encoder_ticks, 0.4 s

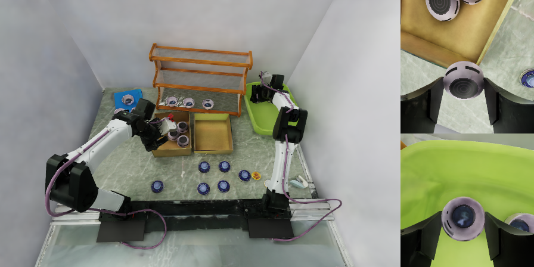R joints -10 147 121 -17 -21 -17, 639 -370 35, 75 22 -63, 28 -96 0, 64. L joints -21 84 64 -50 10 45, 282 195 124, 27 -28 -92, -90 -41 -14, 64. Camera -129 6 854, 53 -3 -85, -2 -100 2
1931,3724,3426,1856,1813,1850,64,1810,3004,2778,1474,2162,2556,64

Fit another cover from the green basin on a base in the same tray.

1931,3724,3426,1857,1813,1850,50,1810,3125,2896,1480,2233,2781,50
